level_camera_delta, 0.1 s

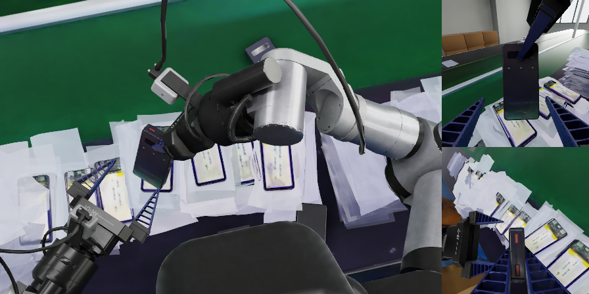R -107 878 201, -71 70 -3, 45 48 75, 20. L -156 922 145, 54 10 83, 84 0 -54, 94. Camera 1152, 0 98 21, 100 0 0

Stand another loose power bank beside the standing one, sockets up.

R510521464512485496480 L460503483499500501501
